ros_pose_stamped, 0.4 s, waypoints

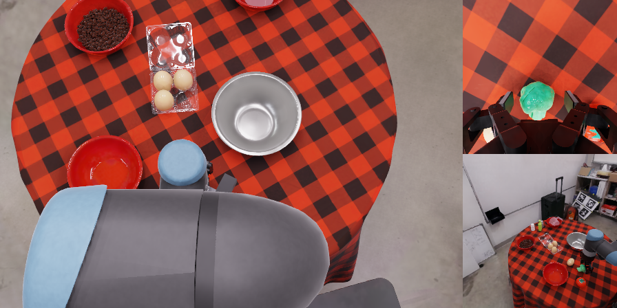R 432 16 40, -1 0 -100, -77 64 0, 72. Camera 199 -6 1083, 29 -7 -95, -24 -97 0
pose: {position: {x: 0.4324, y: 0.0162, z: 0.0405}, orientation: {x: 0.422, y: -0.907, z: -0.001, w: 0.003}}
gripper: {position: 0.0720}

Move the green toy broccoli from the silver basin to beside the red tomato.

pose: {position: {x: 0.4325, y: 0.0163, z: 0.1338}, orientation: {x: 0.422, y: -0.907, z: 0.000, w: 0.002}}
gripper: {position: 0.0724}
